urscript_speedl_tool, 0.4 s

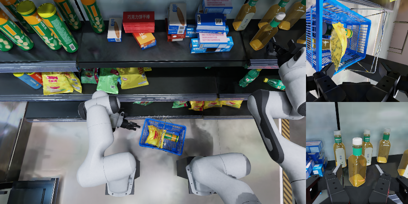R 513 550 471, 17 26 95, 98 0 -18, 62. L -140 1452 322, 85 47 -21, 49 -87 3, 85. Camera 1150, 0 93 36, 100 0 0

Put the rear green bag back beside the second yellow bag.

speedl(in_tool([0.000, 0.000, 0.000, 0.00, 0.00, 0.00]), a=5) # right
rq_move(70) # right
speedl(in_tool([0.078, 0.020, -0.067, -0.09, 0.67, -0.16]), a=5) # left
rq_move(1) # left
